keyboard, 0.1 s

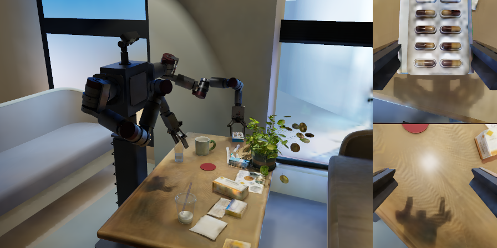R -20 684 1549, 38 92 13, 51 -9 -85, 82. L 341 830 2037, -5 88 -47, -100 -1 8, 68. Camera 880, 0 34 94, 100 0 0

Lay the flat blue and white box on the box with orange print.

R> d14 r2 w19 i2 q2 l1 L> a11 r10 s20 e2 x5
